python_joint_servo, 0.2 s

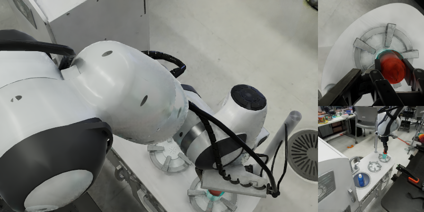R joints -5 69 -7 -83 -4 145 -49, 613 -146 107, -15 -13 -98, -70 71 2, 34. Camera 323 -274 1052, 29 37 -88, 79 -61 0
arm.servo_j([-0.091, 1.204, -0.117, -1.452, -0.071, 2.523, -0.864])
arm.gripper.move(0.034)

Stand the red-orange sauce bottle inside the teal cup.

arm.servo_j([-0.096, 1.230, -0.114, -1.438, -0.069, 2.561, -0.863])
arm.gripper.move(0.000)
